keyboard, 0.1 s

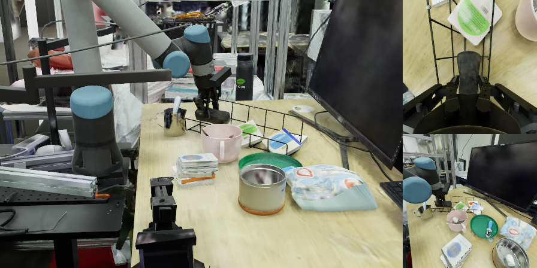R 33 497 1480, 17 96 24, -57 29 -77, 43. Camera 586, 0 37 93, 100 0 0

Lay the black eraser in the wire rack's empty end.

> f2 x39
